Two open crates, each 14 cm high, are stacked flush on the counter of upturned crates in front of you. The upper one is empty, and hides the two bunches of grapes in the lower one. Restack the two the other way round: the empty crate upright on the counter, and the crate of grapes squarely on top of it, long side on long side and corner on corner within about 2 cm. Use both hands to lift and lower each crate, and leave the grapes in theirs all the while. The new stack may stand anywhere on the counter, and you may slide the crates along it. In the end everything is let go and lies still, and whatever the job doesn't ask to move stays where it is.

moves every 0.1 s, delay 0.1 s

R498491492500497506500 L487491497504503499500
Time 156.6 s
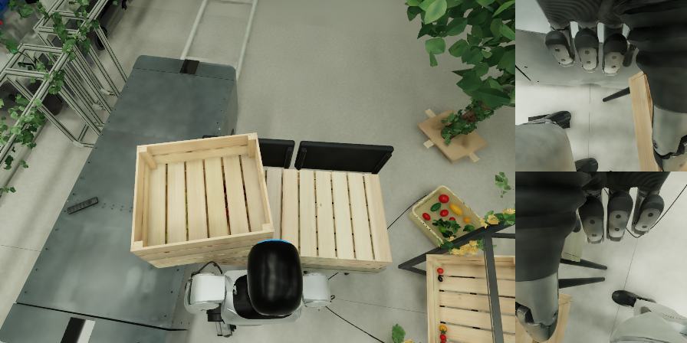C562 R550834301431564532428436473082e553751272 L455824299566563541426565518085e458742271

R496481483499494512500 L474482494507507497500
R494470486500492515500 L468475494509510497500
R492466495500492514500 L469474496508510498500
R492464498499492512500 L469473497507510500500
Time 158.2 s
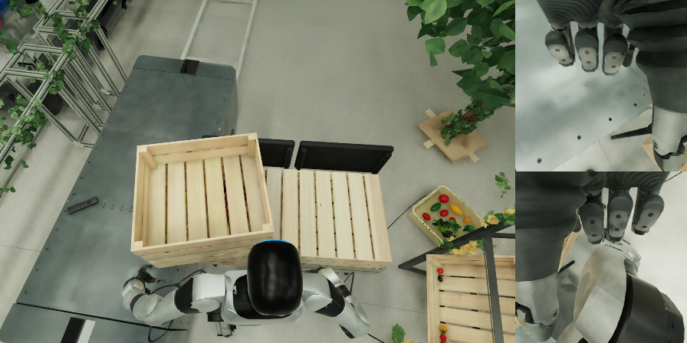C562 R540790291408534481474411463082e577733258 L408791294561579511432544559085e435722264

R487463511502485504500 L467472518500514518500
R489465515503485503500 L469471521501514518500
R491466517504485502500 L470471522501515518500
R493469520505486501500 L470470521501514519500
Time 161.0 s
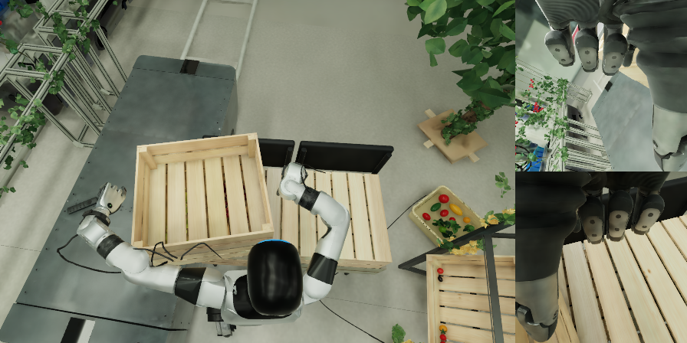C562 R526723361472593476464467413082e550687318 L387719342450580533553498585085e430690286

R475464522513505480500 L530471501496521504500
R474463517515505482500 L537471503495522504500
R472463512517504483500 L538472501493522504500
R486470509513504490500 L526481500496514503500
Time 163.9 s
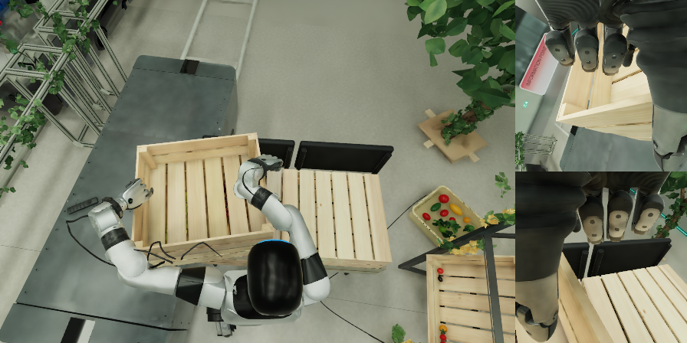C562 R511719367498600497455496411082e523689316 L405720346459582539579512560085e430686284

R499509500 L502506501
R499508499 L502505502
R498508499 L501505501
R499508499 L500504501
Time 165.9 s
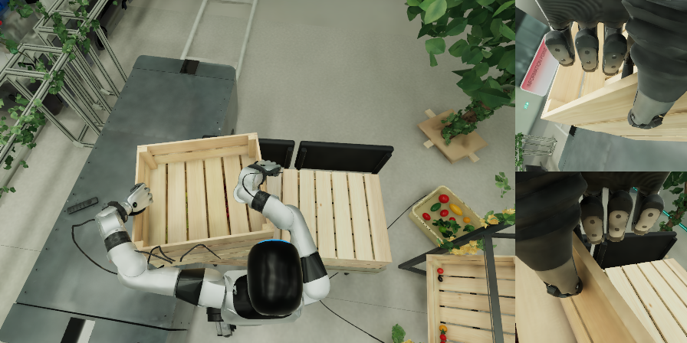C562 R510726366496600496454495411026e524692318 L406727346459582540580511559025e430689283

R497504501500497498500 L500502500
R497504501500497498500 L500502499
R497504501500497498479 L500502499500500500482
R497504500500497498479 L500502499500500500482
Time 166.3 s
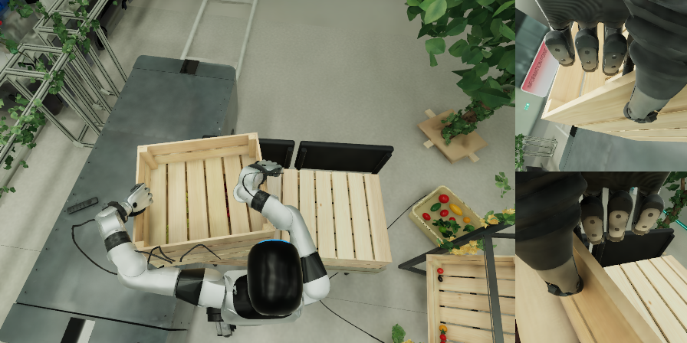C562 R511726367496600498453496412023e523693317 L407727346461582541581510558015e429689283

R495504498499496499480 L497502500500498501488
R493504497498496500490 L496502500499497502490
R493504497498496500490 L496502500499497501490
R494503497498497500490 L496502500499497501490
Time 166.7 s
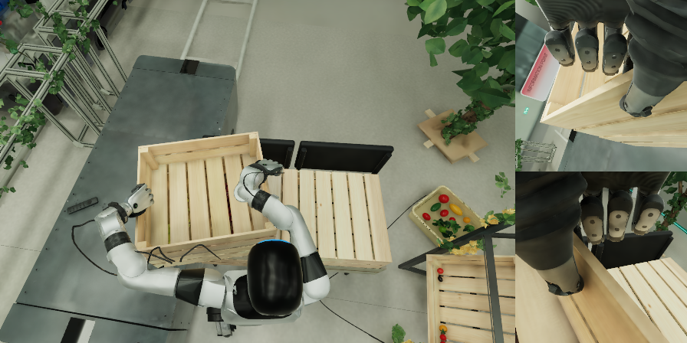C562 R512726367497600498452497412022e524693318 L407727346462583542582509557013e429689283

R495503497498497500490 L496502500499497502490
R495503497498497500490 L496502500499497502490
R495503497498497500490 L496502500499497502490
R495503497498497500490 L496501500500497502490
R495503497498497500490 L495501500500497502490
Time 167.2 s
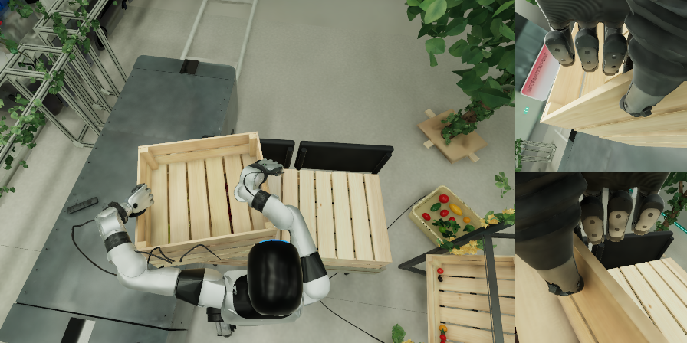C562 R512726368496600498453497412022e524693318 L407727346462583542582509557013e429689283

R495503497498497500490 L496502500499497502490
R495503497 L496502501499497502490
R495503497 L496502501
R496498499500498499490 L495495503502498502490
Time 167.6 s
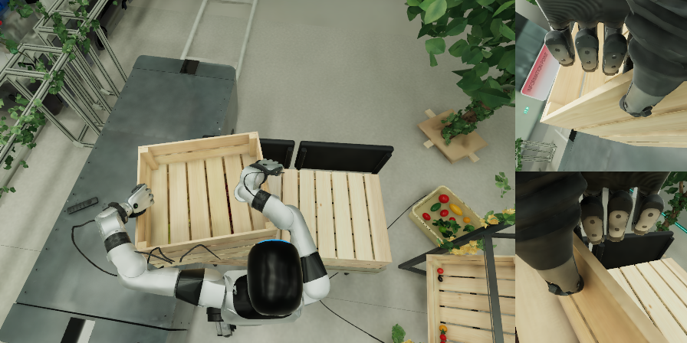C562 R512726368496600498453497412022e524692318 L407727346462583541581509557013e429688283

R496492501502498499490 L495488505504498502490
R497480502503498499490 L495475506505498502490
R497468503504498499490 L495463506506498503490
R497472503504498499490 L494466506506497503490
R497482502504498499490 L494477506506498503490
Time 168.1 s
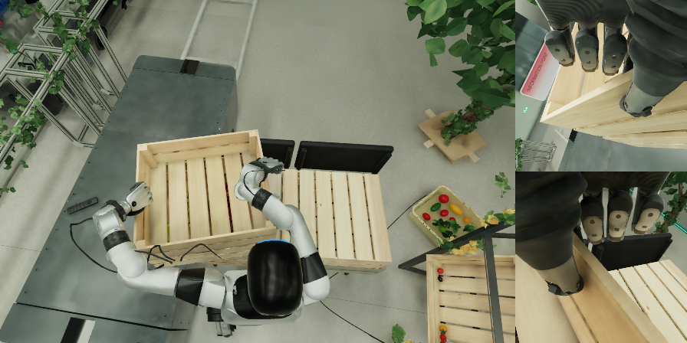C562 R512720368496600500453498412022e524691317 L407721346462582542581508557013e430687283

R497492500502498499490 L494487504504498503490
R497492501503498499490 L494488505505498503490
R497491502503498499490 L495487505505498503490
R497491502503498498490 L495487505505498503490
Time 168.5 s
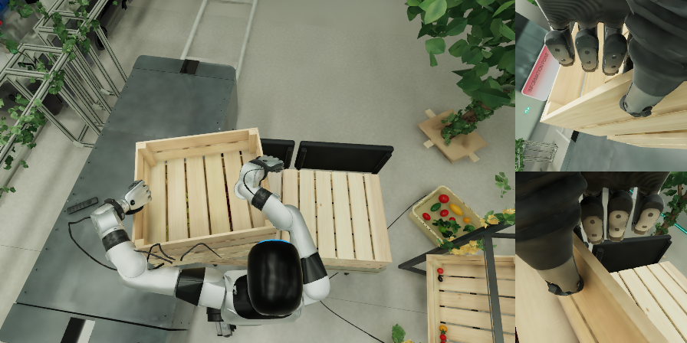C562 R511720368496600499453497412022e523690317 L407721346462583542581509557012e430687284

R497491502503498498490 L495487505505498503490
R497492502503498499490 L495487505505498503490
R497492502504498499490 L495487506506498503490
R497492501504498499490 L495487506506498503490
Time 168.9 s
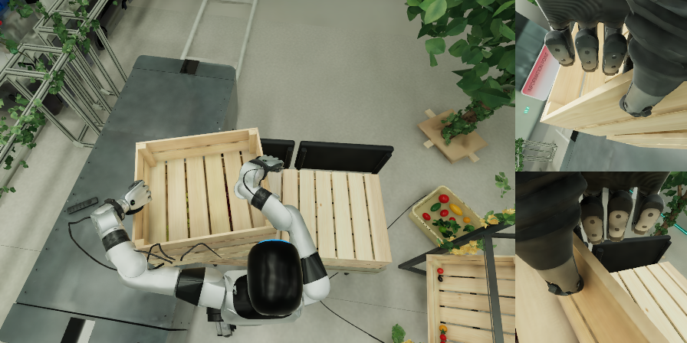C562 R511720368497600499453497412022e523690317 L407722346462583541581509557012e430687283

R503492502503498499490 L501487508505498503490
R509491503503499499490 L506486510505499503490
R511491503503498499490 L510486511505499503490
R511491503503499499490 L510485511506499503490
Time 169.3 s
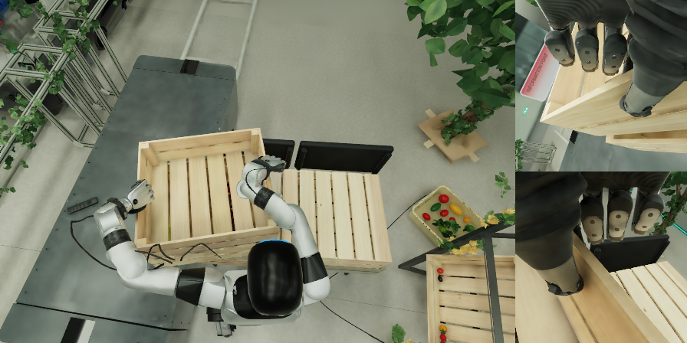C562 R515721368497600498452497412022e527689318 L410722347463583541582509557012e430686283

R512490503504499499490 L511485511506499503490
R512490503504499499490 L511484512506499503490
R512490503504499500490 L512484513506499503490
R512490503504499500490 L511484513506499503490
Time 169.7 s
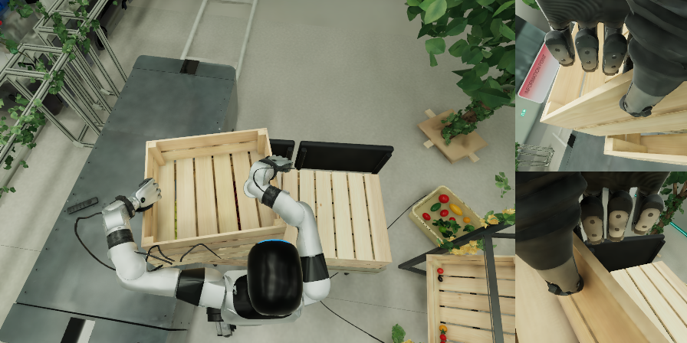C562 R521721368497600497451496413022e532687319 L416722349463583541583509556012e430685282

R507490503504498500490 L506484511506499503490
R506490502504498500490 L506484510506499503490
R508490503504498500490 L508484511507499503490
R511490503504499499490 L511484512507499503490
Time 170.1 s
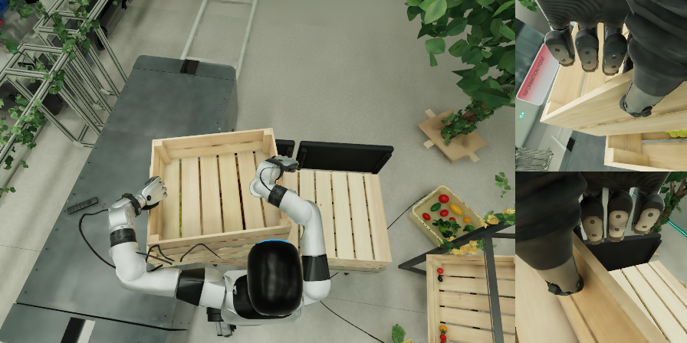C562 R524721368497600497450496414022e536687320 L419722350464584541583509554012e430685282

R511490503504499499490 L511484512507499503490
R512490503504499500490 L512484512507499503490
R512490503504499500490 L512483513507499503490
R512490503504499500490 L512483513507499503490
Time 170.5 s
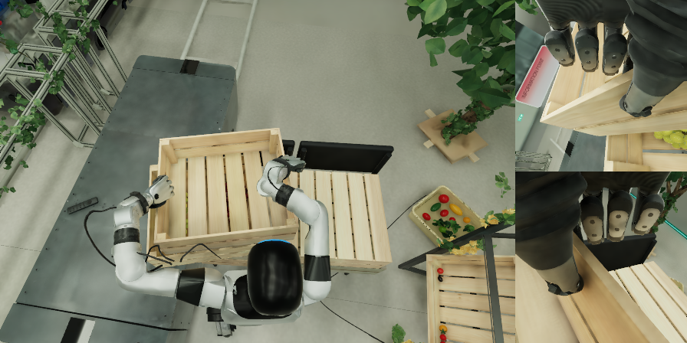C562 R530721368497600497449496414022e541686320 L425722351464584542584509553012e430685282

R511490503504499500490 L511483514507499503490
R506491503504498500490 L507484512507499503490
R506491503504498500490 L507484512507499503490
R508491503504499500490 L509484512507499503490
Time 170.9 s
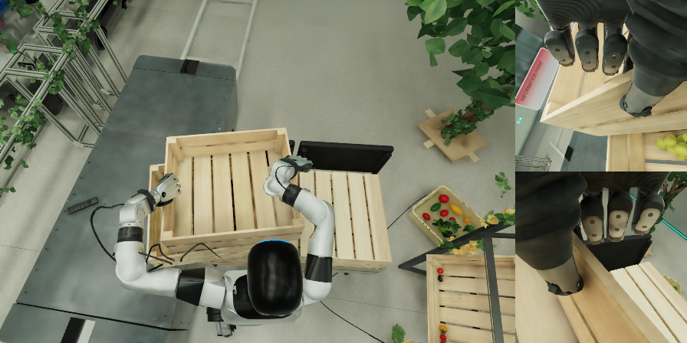C562 R536721368497600497447496415022e546685319 L430722353465584542585510552012e430685282

R511490503504499500490 L512483513507499503490
R512490502504499500490 L513483513507499503490
R512490502504499500490 L513483513507499502490
R512491502504499500490 L512484513507499502490
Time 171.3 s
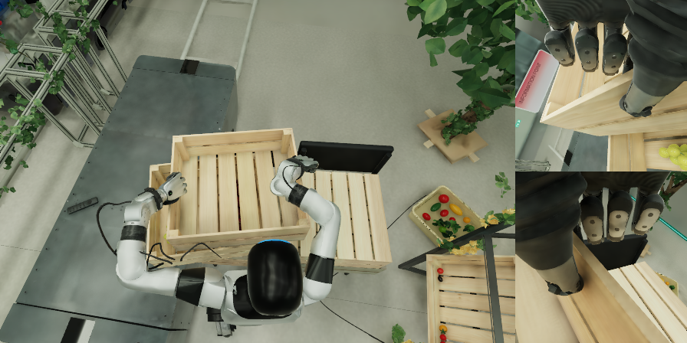C562 R542721368497600497446496416022e550685319 L436722354465583543586510550012e430685283

R512491502504499500490 L512484513507499502490
R512490502504499500490 L513484513507499502490
R506490503504498500490 L507483511507498502490
R506490503504498500490 L507483511507498502490
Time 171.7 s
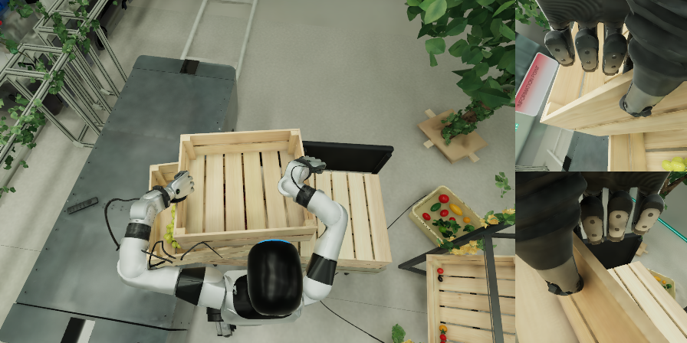C562 R547721368497600497444496417022e555685318 L441722356466584543587510549012e430686285

R508490502505499500490 L509483511507498502490
R511490502505499500490 L513483513507499502490
R511490502504499500490 L513484512507499502490
R511490502504499500490 L512484512507499502490
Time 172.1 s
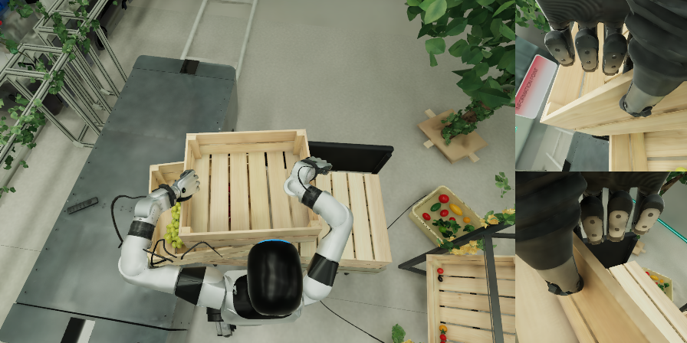C562 R552721367497600497443496418022e558685316 L446722357467583544588510547012e430687286

R511490502504498500490 L513484512507499501490
R511490502505499500490 L514483512507499501490
R511490502504499500490 L514483512507499501490
R511490501504499500490 L513484511507499501490
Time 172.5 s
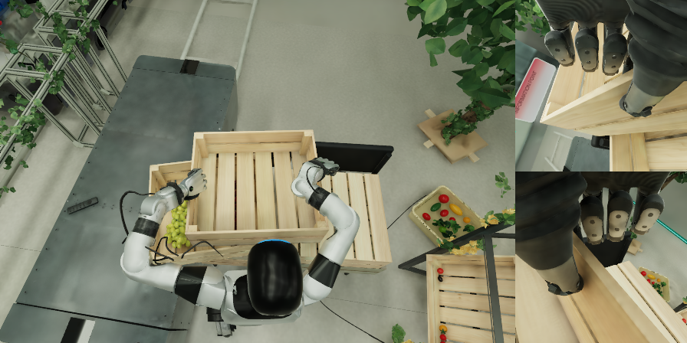C562 R557721366497600497442496419022e562685315 L451722358468583545588510545012e431689289

R511490501504499499490 L514484511507499501490
R511490501505499500490 L514484511507499501490
R512489501505499500490 L514483512507499501490
R511489501505499500490 L514483512507499500490
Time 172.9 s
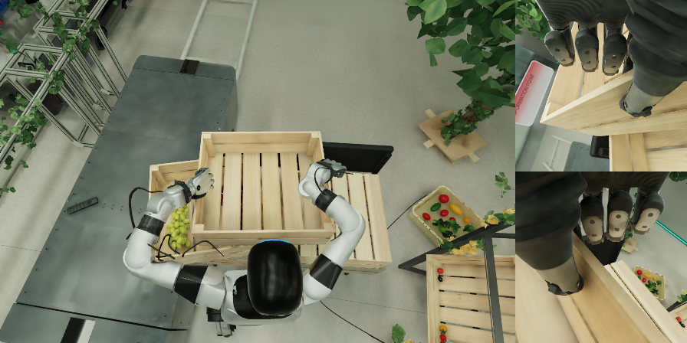C562 R564721365497600497439496421022e566685313 L457722360468583546590510543012e432690292

R510489502504498499490 L513484511507498500490
R511489502504498499490 L514484511507498500490
R511489502505498499490 L514483511507498500490
R511489501505499500490 L514483511507499500490
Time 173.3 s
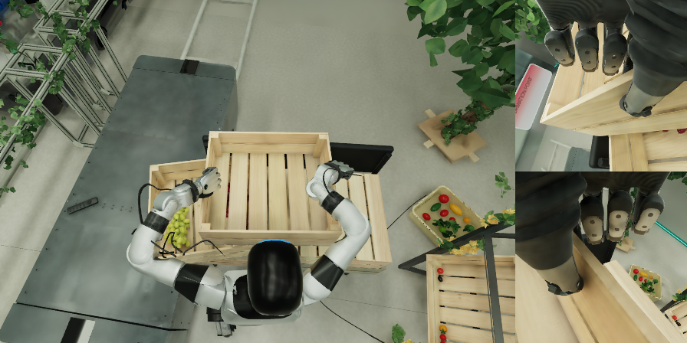C562 R570721363497600497438496422022e569686310 L463722360469583546591511541012e433692295

R510489501505499500490 L513483511507499500490
R510489501505498499490 L514484511507499500490
R511489501505499499490 L514484510507498500490
R511489501504498499490 L515484510507498500490
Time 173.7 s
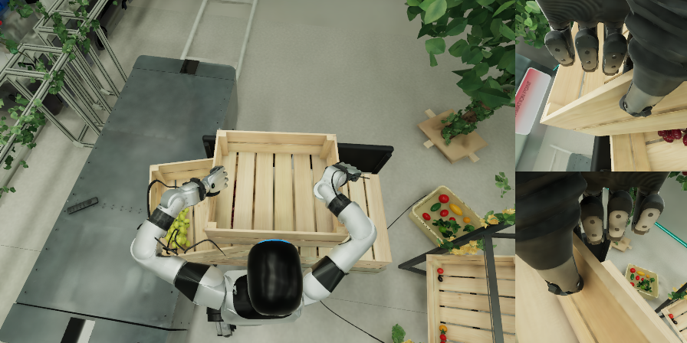C562 R576721361497600497436496424022e573686308 L469722361471583547592511539012e434693298

R510489502504498499490 L514484510507498500490
R510489501505498499490 L514484511507499499490
R510490501504499500490 L514484511507499499490
R510489501504499499490 L514483511507498499490
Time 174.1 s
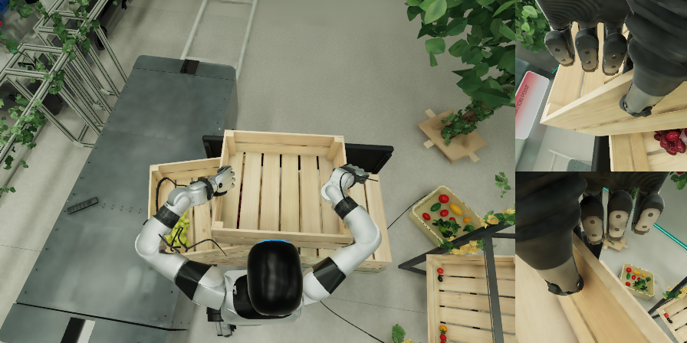C562 R581721360497600497434496425022e575687305 L475723362472583548593511536012e436695301

R510489501504499499490 L514483510507498499490
R510490500504499500490 L515483510507498499490
R511490500504499500490 L515483510506499499490
R511490500504499500490 L515483510507499499490
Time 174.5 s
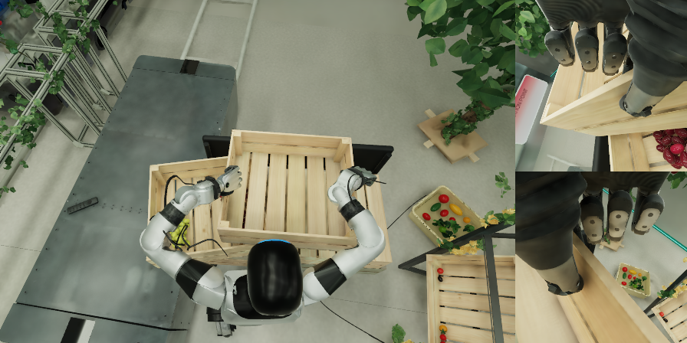C562 R587721358497600497432496427022e578687302 L480723363473583549593511534012e438696304

R510490500504499500490 L514483510506498499490
R510491499504499499490 L515484509506498499490
R510491500504499499490 L515484510506498499490
R510491500504499499490 L515484509506498499490
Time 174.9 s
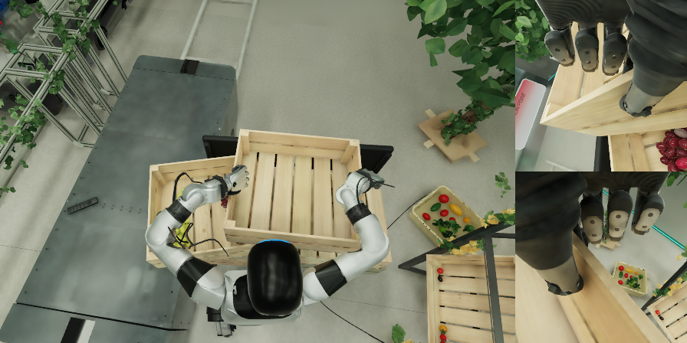C562 R593721355497600497430496429022e580688299 L486722363474583549594511531012e441696307

R510490500504498499490 L514484510506498499490
R509490500504498499490 L515484509506498498490
R509490500504498499490 L515484509506498498490
R509490501504498499490 L514484509506498498490
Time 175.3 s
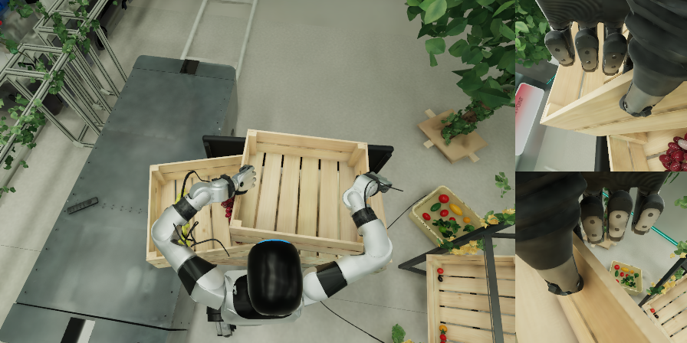C562 R598721353497600497428496430022e582688296 L492723363475583550595511529012e444697310

R509490501504498499490 L515484510506498498490
R509490501504499499490 L515484510506498498490
R510490500504499499490 L515484510506498498490
R510490500504499499490 L516483509507499498490
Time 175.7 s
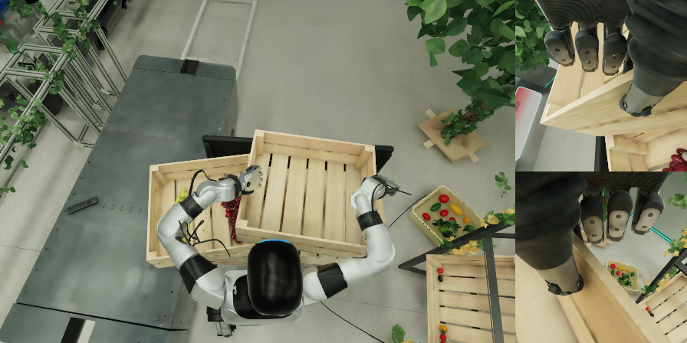C562 R603721350497600497426496432022e583689294 L497723363477583550596511526012e448698312

R510490499504499499490 L516483509507499498490
R509491499504499499490 L516484509506498498490
R510491499504499499490 L516484508506498498490
R510492499504499499490 L516484508506499498490
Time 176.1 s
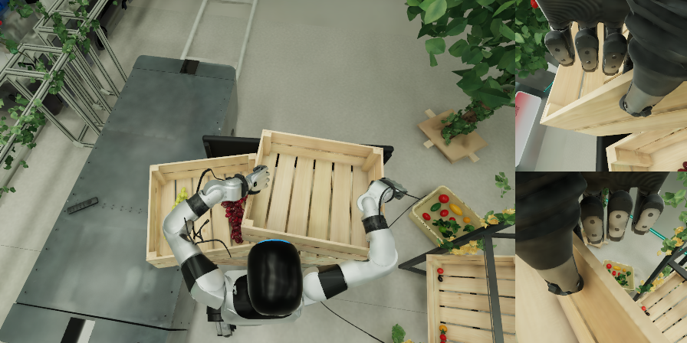C562 R609721347497600497424496435022e584690291 L503723363478583551597511524012e451698315

R509491500504498499490 L516483509506498498490
R510491500504499499490 L516483509506499498490
R509491500503498499490 L516484508506498498490
R509491500504498499490 L515484508506498498490
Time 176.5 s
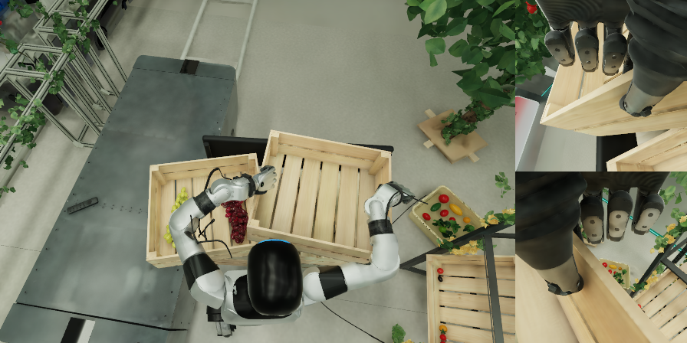C562 R614721344497600498423496437022e585691289 L509723363480583552597511521012e455698317

R509491499504499499490 L516484508506498498490
R509492499503499499490 L516484508506499498490
R509491500503498499490 L516484508506498498490
R509491499503498499490 L516484508506498498490
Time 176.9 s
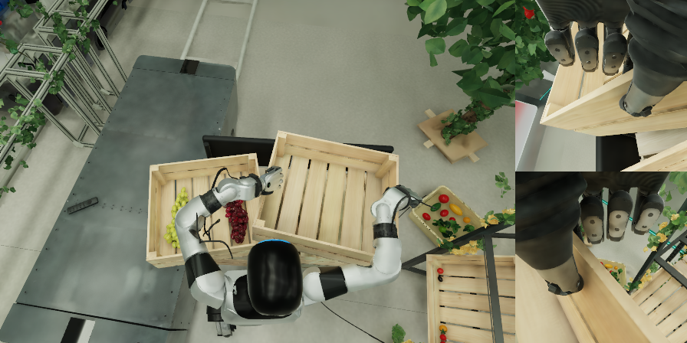C562 R618721341497600498421496439022e586691287 L513723363481583552598511518012e459698318

R509492499504498499490 L516483508506498498490
R508492500504498499490 L516483508506499498490
R508492501503498499490 L516484508506498498490
R508492500503498499490 L515484508506498498490
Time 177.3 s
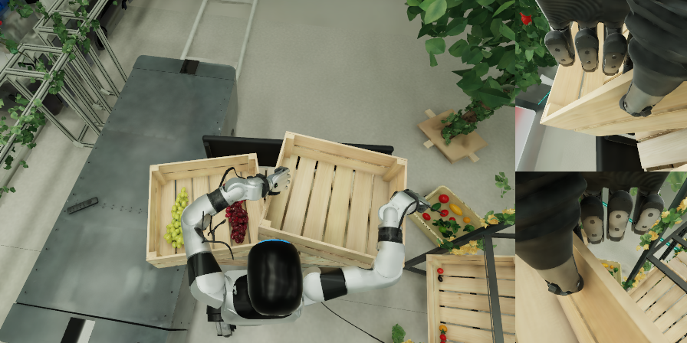C562 R624721337497600498419496441022e587692285 L520723363483583553598511515012e463697320

R508492499503498499490 L516484507506498498490
R508493499503499499490 L517484507506499498490
R508493500503498499490 L516484507506498498490
R508493500503498499490 L516484507506498498490
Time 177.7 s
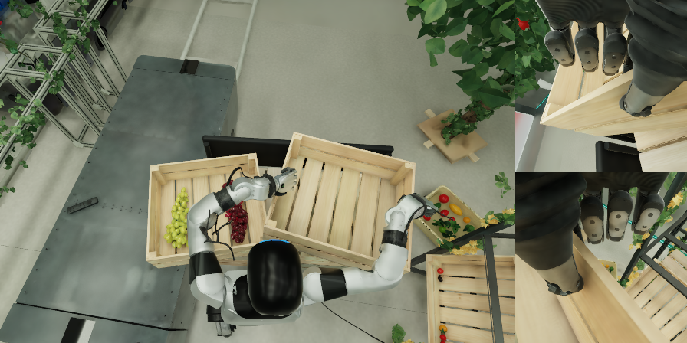C562 R628721334497600498417496444022e587693284 L525722363485583554599511512012e468697321

R508493499503498500490 L517485506505498498490
R508493499503498500490 L517485507505499498490
R508494500503498500490 L516485507505498498490
R507494500503498499490 L515485507505498498490
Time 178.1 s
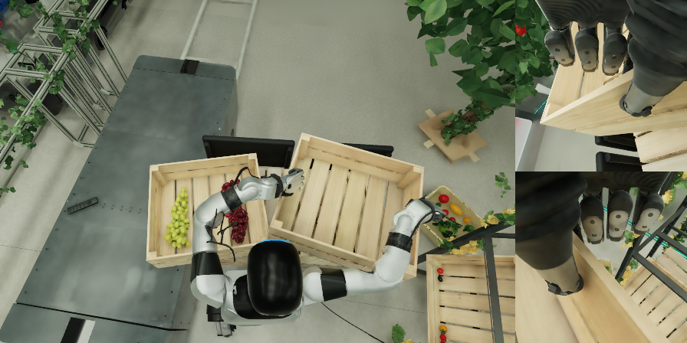C562 R633721330497600498415496447022e587693283 L531722362486583554599511509012e473696321

R507495500503498499490 L515486506505498498490
R508495499503498499490 L516486506505499498490
R508494500503498499490 L516486506505498498490
R508494500503498500490 L517486506505498498490
